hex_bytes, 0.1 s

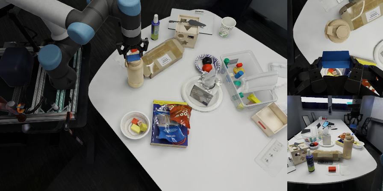R -47 780 606, 0 100 0, 98 0 18, 55. Camera 1116, 0 89 46, 100 0 0

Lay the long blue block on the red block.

96D85A8327FD7FD76ED18
